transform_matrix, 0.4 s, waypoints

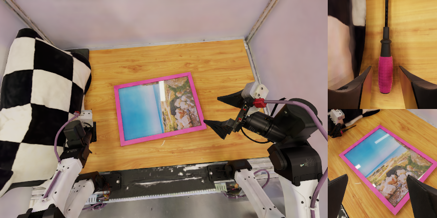R 207 -175 351, 59 78 -21, 78 -62 -7, 89. L 243 366 24, 65 22 -73, 0 -96 -29, 39. Camera 59 -8 844, 32 -2 -95, -8 -100 -1
right matrix: 0.188 0.783 0.593 0.207 0.124 -0.618 0.776 -0.175 0.974 -0.073 -0.213 0.351; gripper: 0.089
left matrix: 0.763 0.003 0.647 0.243 -0.184 -0.958 0.221 0.366 0.620 -0.287 -0.730 0.024; gripper: 0.039

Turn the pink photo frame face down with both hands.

right matrix: 0.187 0.783 0.593 0.207 0.124 -0.618 0.777 -0.175 0.975 -0.072 -0.212 0.351
left matrix: 0.776 -0.010 0.631 0.232 -0.184 -0.960 0.210 0.347 0.604 -0.279 -0.747 0.074; gripper: 0.040
